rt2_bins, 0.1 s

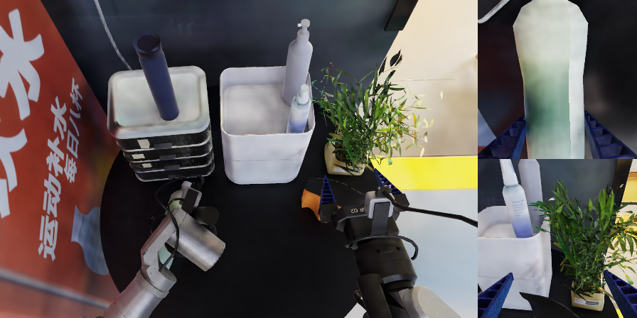R 439 -216 298, 97 14 -21, 15 -99 0, 103. L 379 187 46, 29 27 -92, -29 -89 -36, 62. Camera 154 7 1059, 39 1 -92, 1 -100 0

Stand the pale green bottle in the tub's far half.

0 128 128 128 128 128 128 1 126 127 138 125 118 125 203
